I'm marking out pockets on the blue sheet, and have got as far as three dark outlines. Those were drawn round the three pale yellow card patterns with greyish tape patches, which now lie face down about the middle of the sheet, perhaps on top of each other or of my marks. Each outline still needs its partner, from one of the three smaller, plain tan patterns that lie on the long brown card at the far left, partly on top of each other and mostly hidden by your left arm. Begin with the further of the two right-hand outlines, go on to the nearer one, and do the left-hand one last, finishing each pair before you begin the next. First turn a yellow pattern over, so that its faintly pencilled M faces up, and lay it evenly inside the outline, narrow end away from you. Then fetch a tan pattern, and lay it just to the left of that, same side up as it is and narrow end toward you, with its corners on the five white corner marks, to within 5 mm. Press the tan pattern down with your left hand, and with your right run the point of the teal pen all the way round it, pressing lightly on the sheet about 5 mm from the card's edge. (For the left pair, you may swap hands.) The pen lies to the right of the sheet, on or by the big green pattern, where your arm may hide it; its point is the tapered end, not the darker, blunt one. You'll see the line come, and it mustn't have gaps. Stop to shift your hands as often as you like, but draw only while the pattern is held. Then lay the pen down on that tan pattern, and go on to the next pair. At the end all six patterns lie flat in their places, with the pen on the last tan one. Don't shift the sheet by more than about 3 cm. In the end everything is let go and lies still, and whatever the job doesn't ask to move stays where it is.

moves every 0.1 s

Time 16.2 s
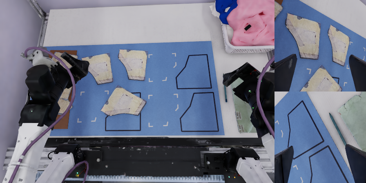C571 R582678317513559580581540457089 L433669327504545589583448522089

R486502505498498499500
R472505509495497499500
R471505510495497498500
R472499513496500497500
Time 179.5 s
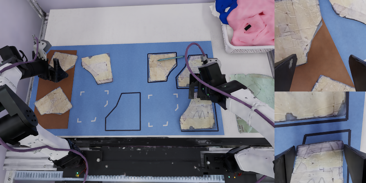C571 R557706314504588548600498496081 L394702343541571557589482458088

R497506498498497500490 L454510510507490517500
R499506498 L462511509506492514500
R500504498 L468511507504494512500
R500502499 L473512506503495510500
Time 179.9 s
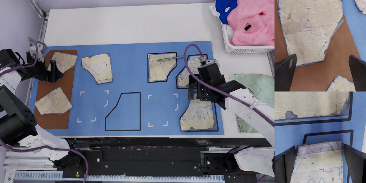C571 R556707313503589546600497498081 L387704345532570564592493462088

L476514504502495508500
L478516502501496507500
L480517501500496506500
L480517501499496506500
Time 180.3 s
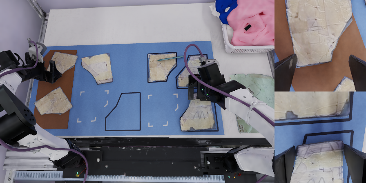C571 R556707313503589546600498499081 L384706346529570566593496464088

L481516501499496506500
L482515500499496506500
L484513499499496505500
L485511499499497505500
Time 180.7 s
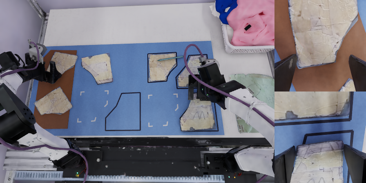C571 R556707313503589546600497499081 L383708346527570567593498464088

L486510499499497505500
L487510499498497504500
L487510498498497504500
L489508498498497503500
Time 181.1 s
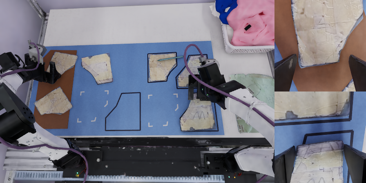C571 R556707313503589546600497499081 L381709346524571566594499466088

L492505499499498503500
L496501500
hold
hold
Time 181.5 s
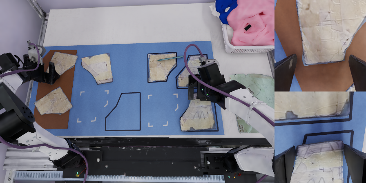C571 R556707313503589546600497499081 L379710345522572566595501468088

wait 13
R504502500499501500490
R507504501498503500490
R508505501497503500490
R508505501497503500490
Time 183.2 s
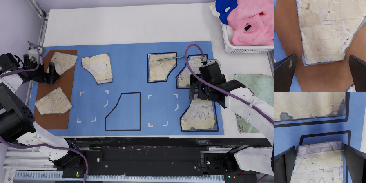C571 R558709314505590544600497496081 L379710345522572566595501468088

R507504501497503500490
R506503502498502500490
R505502502498502500490
R505501503498502500490
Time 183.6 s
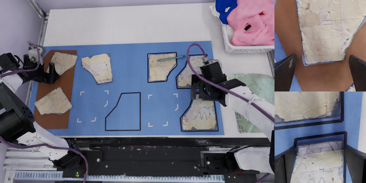C571 R560711313507591542600496494081 L379710345522572566595501468088

R503499503
R502498503
R500496503
R499495503
R499495503
R499495503
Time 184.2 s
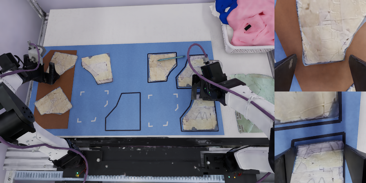C571 R561711313507591541600495493081 L379710345522572566595501468088

R499496503
R499496502
R499498501
hold
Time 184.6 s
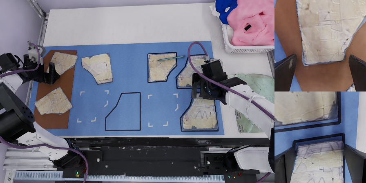C571 R561710314507591541600495493081 L379710345522572566595501467088

hold
hold
hold
hold
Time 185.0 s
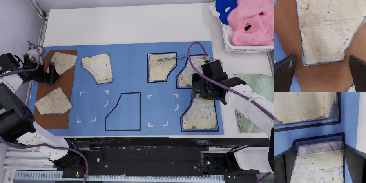C571 R561710314507591541600496493081 L379710345522572566595501467088

hold
R500500500500500501514
R500500500500500500507
R500500500500500500506
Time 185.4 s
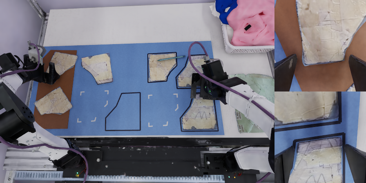C571 R561710314506591541600496493087 L379710345522572566595501467088

hold
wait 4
R499492503504500501500
R498483505507500502500
R497472508511500504500
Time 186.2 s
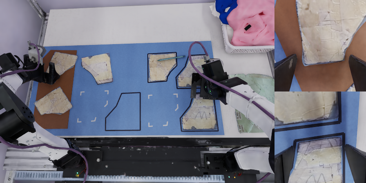C571 R561709315506590542600497493087 L379710345522572566595501467088

R496462511515500505500
R493463516509507506460
R491468520501513507460
R488479525494519508460
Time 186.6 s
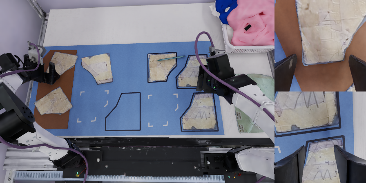C571 R558697322503586551599504488047 L379710345522572566595501467088

R489491522490523509484
R490502516486525509489
R492505514485526510500
R491504516486527510500
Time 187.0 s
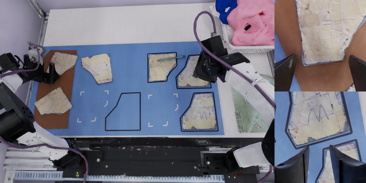C571 R554695331506591542594509467034 L379710345522572566595501467088

R490504517486528511500
R489505516486528511500
R489506516486527511500
R489506515485527510500
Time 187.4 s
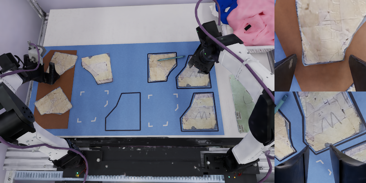C571 R550695340505595531582514445034 L379710345522572566595501467088

R489506514485527510500
R489507514485527510500
R489509513484528510500
R490510513483528510500
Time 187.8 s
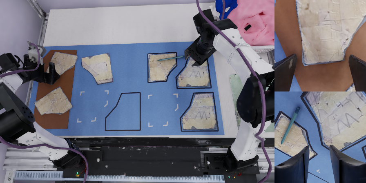C571 R546695349502598521566514426034 L379710345522572566595501467088

R489511514483528510500
R489512512483527510500
R489513511483527510500
R490515509483526509500
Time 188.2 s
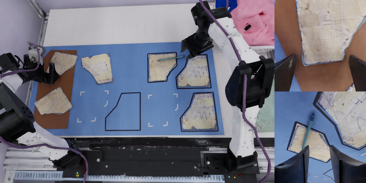C571 R542698359496599511545511411034 L379710345522572566595501467088

R491516508484524508500
R493515503485521507500
R495516498486517505500
R497514494488513504500
